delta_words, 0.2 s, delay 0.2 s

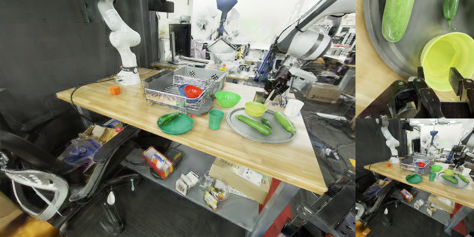R 514 337 755, -27 96 -5, -95 -28 -15, 40. Camera 443, 1 54 84, 100 -2 0

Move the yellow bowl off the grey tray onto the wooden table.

R right 2 down 48 away 11 tipaway 0 open 1
